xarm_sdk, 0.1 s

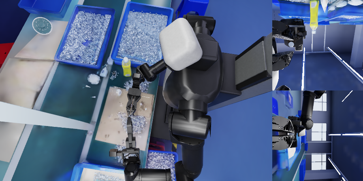R 251 191 222, 1 98 19, 100 -1 0, 3. L 251 218 220, 26 -93 25, -2 25 97, 27. Camera 192 299 1047, 6 -30 -95, -98 -19 0
right.set_servo_cartesian([251.3, 190.7, 222.4, -0.1, -79.2, -90.4])
right.set_gripper_position(24)
left.set_servo_cartesian([250.8, 217.6, 220.3, 75.8, 2.5, 15.2])
left.set_gripper_position(253)

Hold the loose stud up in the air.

right.set_servo_cartesian([251.3, 190.6, 222.2, -0.2, -79.2, -90.3])
right.set_gripper_position(0)
left.set_servo_cartesian([248.2, 214.2, 216.8, 76.6, 2.9, 14.8])
left.set_gripper_position(257)
